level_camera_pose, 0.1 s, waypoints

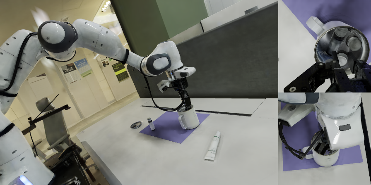R 136 319 731, 0 100 0, 4 0 100, 24. Camera 407, -8 19 98, 92 39 0
R534580433500600500504500600024

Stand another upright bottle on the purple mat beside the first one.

R533574432500600500505500600000
